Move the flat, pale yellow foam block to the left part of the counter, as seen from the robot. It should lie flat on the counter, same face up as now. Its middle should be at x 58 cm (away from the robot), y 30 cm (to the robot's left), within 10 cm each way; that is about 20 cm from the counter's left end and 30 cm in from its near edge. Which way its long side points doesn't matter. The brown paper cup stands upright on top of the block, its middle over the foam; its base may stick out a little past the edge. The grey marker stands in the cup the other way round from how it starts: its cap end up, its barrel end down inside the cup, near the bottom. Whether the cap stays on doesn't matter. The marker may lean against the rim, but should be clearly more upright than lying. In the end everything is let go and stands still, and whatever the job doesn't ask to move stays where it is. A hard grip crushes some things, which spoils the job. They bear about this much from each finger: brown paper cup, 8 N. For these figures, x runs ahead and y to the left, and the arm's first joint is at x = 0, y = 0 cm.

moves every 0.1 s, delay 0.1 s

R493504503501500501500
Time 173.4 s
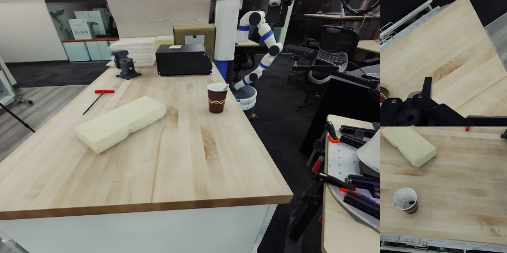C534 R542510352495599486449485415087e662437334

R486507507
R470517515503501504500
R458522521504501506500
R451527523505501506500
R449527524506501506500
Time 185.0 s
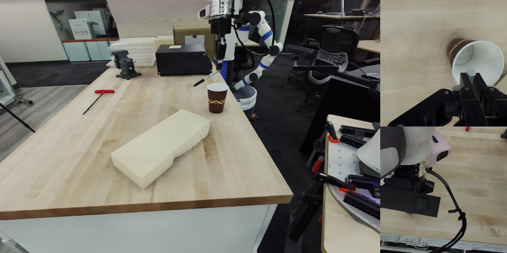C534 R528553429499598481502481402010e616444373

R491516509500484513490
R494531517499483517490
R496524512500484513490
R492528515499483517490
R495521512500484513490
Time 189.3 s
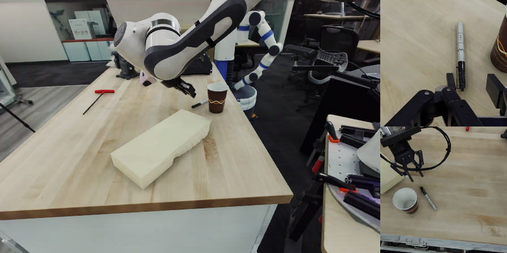C534 R499575423551571549568500427042e572484362

hold
hold
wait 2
R505507504
R509513509500501500500
R514524514
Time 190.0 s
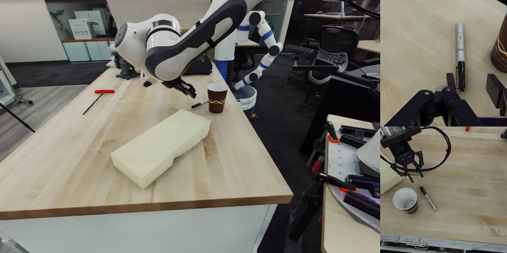C534 R500577424552571549568500427042e572484363

R514529515499502500500
R509528509
R503523504
R499512499
R499507499
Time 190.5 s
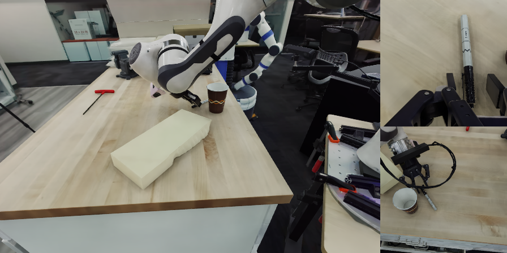C534 R505589429553571547567499426042e572487366

R499503500501500500460
R499502500501500500460
R499501500500500500462
R499500501500500500471
R499500501500500500481
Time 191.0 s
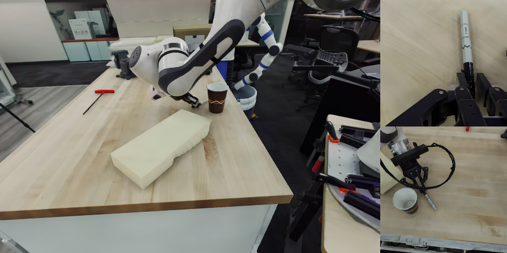C534 R505591428553571548567500426016e572487366

R500500500500500500485
R500500500500500500485
R500500500500500500485
hold
R500485500
R500469500
R501448497493502509490
R503441494487504518490
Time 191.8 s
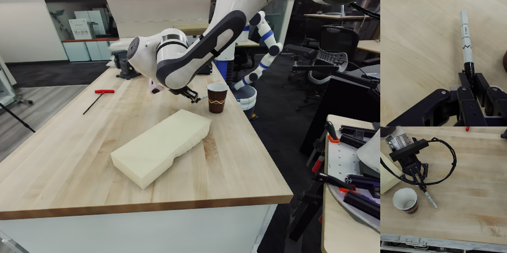C534 R504582428551572546567501425014e575482366

R507437495483506525490
R508441493481506527490
R504446490481506528490
R505445491481507528490
R511453479481506528490
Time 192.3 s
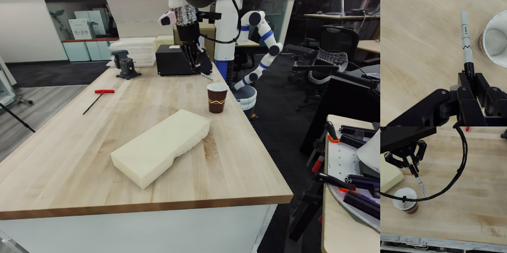C534 R505548426513598513556504417014e601452368

R517464468481506528490
R519481465486505522490
R516490471490503516490
R506499484495501507490
R502502496
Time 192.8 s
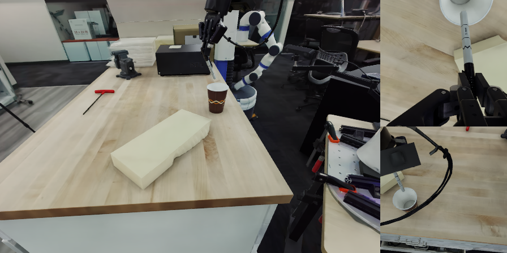C534 R512534412474596487547500412014e625438359

hold
hold
hold
hold
R502507500
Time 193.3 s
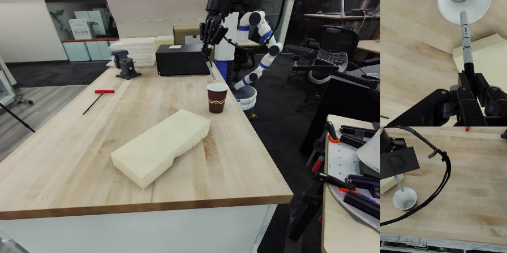C534 R512534412474596486547500412014e626438359

R504513501
R507530504
R509542505
R510549506
R509547506
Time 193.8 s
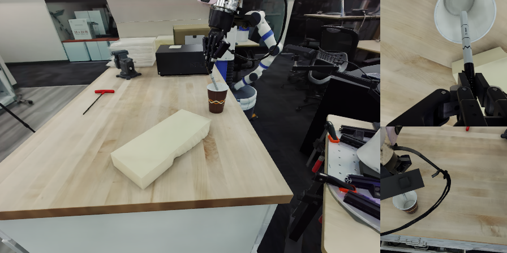C534 R516548414475596486547500412014e623439361

R507535504
R506527503
R503514501
R502508501
R500503501500500501517
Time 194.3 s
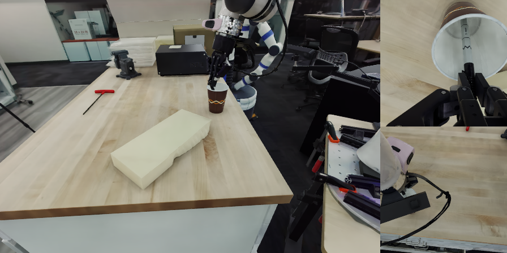C534 R519563415474596486547500412014e619441365

R500502500500500500517
R500502500500500500517
R500501500500500500509
hold
hold
